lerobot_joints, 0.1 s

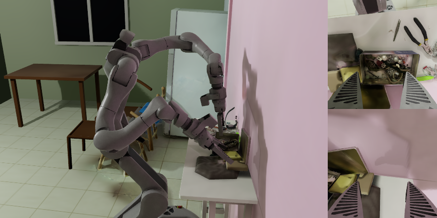R joints -96 -25 31 -151 74 -76 -34, 324 -314 142, 77 3 -63, 3 -100 -2, 119. L joints -32 25 111 -97 13 -30 -63, 355 -1 128, 17 -4 -99, 25 97 0, 119. Base. Camera 28 -1571 821, 0 94 -34, 100 0 0
{"right_j1.pos": -95.6, "right_j2.pos": -25.3, "right_j3.pos": 31.4, "right_j4.pos": -150.7, "right_j5.pos": 73.7, "right_j6.pos": -76.2, "right_j7.pos": -33.8, "right_grip.pos": 99, "left_j1.pos": -32.3, "left_j2.pos": 25.3, "left_j3.pos": 111.4, "left_j4.pos": -97.0, "left_j5.pos": 13.4, "left_j6.pos": -30.5, "left_j7.pos": -63.4, "left_grip.pos": 99, "forward.pos": 0.0, "left.pos": 0.0, "turn_left.pos": 0.0}

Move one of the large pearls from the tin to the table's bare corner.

{"right_j1.pos": -95.6, "right_j2.pos": -25.3, "right_j3.pos": 31.4, "right_j4.pos": -150.7, "right_j5.pos": 73.7, "right_j6.pos": -76.2, "right_j7.pos": -33.8, "right_grip.pos": 99, "left_j1.pos": -31.9, "left_j2.pos": 25.5, "left_j3.pos": 111.3, "left_j4.pos": -96.6, "left_j5.pos": 14.2, "left_j6.pos": -30.5, "left_j7.pos": -62.0, "left_grip.pos": 85, "forward.pos": -0.2, "left.pos": 0.0, "turn_left.pos": 0.0}
